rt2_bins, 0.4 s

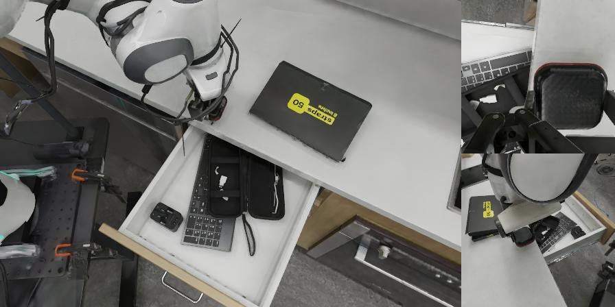R 529 192 51, 3 12 -99, 42 90 13, 69. Camera 557 -244 658, 2 44 -90, 100 -6 -1

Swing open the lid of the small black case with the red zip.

0 105 102 126 135 126 115 163
